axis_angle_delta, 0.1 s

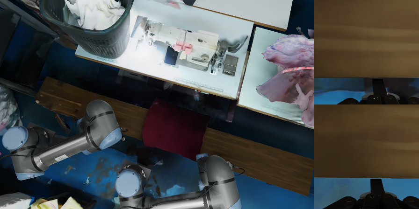R 232 -829 412, 25 -11 -96, 8 -99 14, 0. L 198 -81 408, 23 -11 -97, 8 -99 13, 0. Camera 170 -370 2155, 19 7 -98, 36 -93 0

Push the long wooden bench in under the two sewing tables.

right position: 0.5 0.2 0.1; rotation: 0.08 0.24 0.97 0.2
left position: 0.6 -0.1 0.3; rotation: -0.54 -0.77 0.34 0.2; gripper: 0.0
